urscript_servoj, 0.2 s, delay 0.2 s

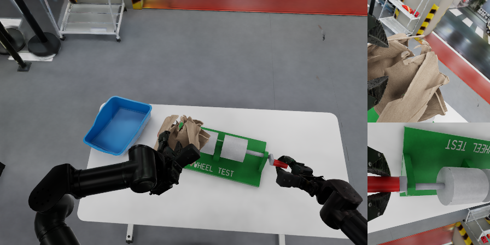R joints -9 -89 30 -114 -19 14 19, 488 -368 149, 62 29 -73, 79 -23 57, 26. L joints -94 37 -88 -118 106 57 68, 542 61 303, 83 -8 -55, -47 -62 -62, 50. Camera 79 2 1354, 45 2 -89, -1 -100 -2
servoj([-0.1526, -1.5538, 0.5224, -1.9905, -0.3317, 0.2490, 0.3339]) # right
rq_move(185) # right
servoj([-1.6443, 0.6522, -1.5388, -2.0628, 1.8486, 0.9887, 1.1926]) # left
rq_move(122) # left

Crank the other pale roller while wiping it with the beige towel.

servoj([-0.1397, -1.5507, 0.5363, -1.9794, -0.3322, 0.2288, 0.3406]) # right
rq_move(255) # right
rq_move(215) # left
